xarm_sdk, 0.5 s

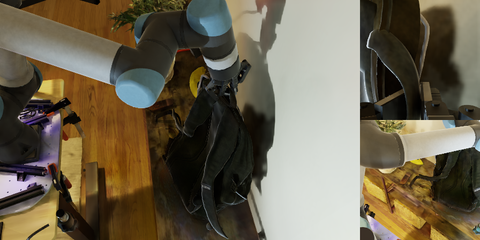R 704 -134 768, 33 10 -94, 91 23 35, 6. Camera 469 -583 1333, 11 56 -82, 98 -20 0
arm.set_servo_cartesian([703.8, -134.0, 768.2, 159.7, -0.6, 104.2])
arm.set_gripper_position(60)

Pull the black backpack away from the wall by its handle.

arm.set_servo_cartesian([676.7, -134.4, 806.1, 159.0, -0.3, 104.3])
arm.set_gripper_position(0)
